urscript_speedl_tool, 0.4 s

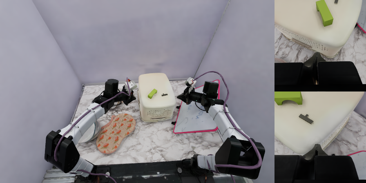R 261 599 463, -67 37 64, 68 -3 73, 0. L -36 584 448, 78 41 48, 52 1 -86, 0. Camera 822, -2 76 65, 100 3 0

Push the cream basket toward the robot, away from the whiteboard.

speedl(in_tool([0.063, -0.037, -0.088, -0.22, 0.00, 0.17]), a=5) # right
rq_move(255) # right
speedl(in_tool([0.034, 0.030, -0.098, -0.01, -0.01, -0.01]), a=5) # left
rq_move(255) # left
